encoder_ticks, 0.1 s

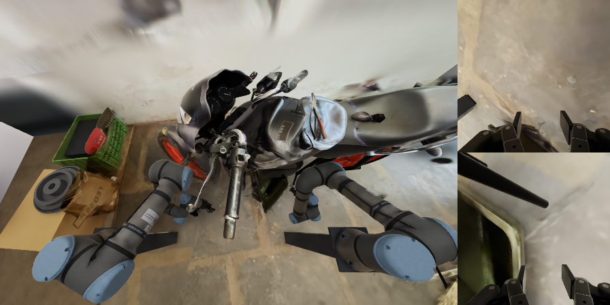R joints -74 -218 -81 49 88 -296, 365 -573 151, 35 6 -93, -70 -64 -30, 51. L joints -111 -202 -94 32 58 -157, 226 145 245, -10 -52 -85, 69 57 -44, 55. Camera 80 -19 1567, 44 2 -90, 0 -100 -2
1207,-428,1130,2607,3049,-1315,51,787,-249,978,2412,2712,261,55

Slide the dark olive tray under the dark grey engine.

done
